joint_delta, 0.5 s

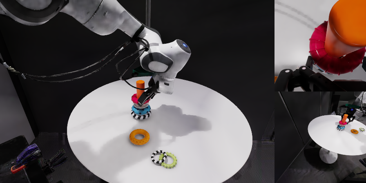R joints -1 50 -11 -81 42 115 52, 688 -4 88, -6 50 -86, 99 12 0, 88. Camera 175 -494 537, 60 64 -48, 72 -69 -2

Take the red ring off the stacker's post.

R501491500488500507492500
